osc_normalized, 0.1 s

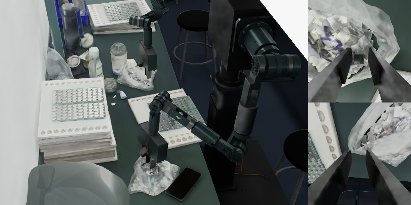R 342 -233 91, 0 -1 -100, 13 -99 1, 24. L 409 313 35, 7 1 -100, 38 -93 2, 27. Camera 579 1542 1306, -12 -78 -61, -99 15 0

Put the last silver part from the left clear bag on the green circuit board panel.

[0.000, 0.000, 0.000, 0.000, 0.000, 0.000, 0.40, 0.000, 0.000, 0.006, 0.000, 0.000, 0.000, 0.33]
